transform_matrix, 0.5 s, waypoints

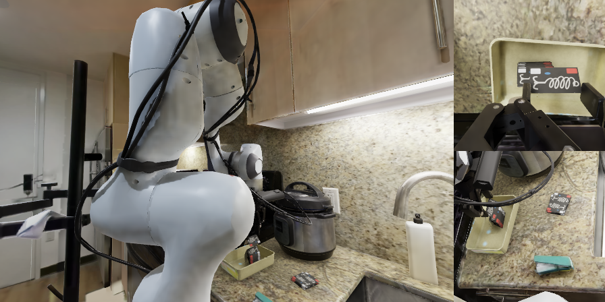R 391 239 123, 1 4 -100, -100 -5 -1, 55. Camera -100 -287 404, 59 80 6, 81 -59 -4
matrix: 0.048 -0.999 0.006 0.391 -0.998 -0.048 0.043 0.239 -0.043 -0.008 -0.999 0.123; gripper: 0.055

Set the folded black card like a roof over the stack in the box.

matrix: 0.076 -0.997 -0.015 0.406 -0.995 -0.077 0.065 0.257 -0.066 0.010 -0.998 0.117; gripper: 0.052
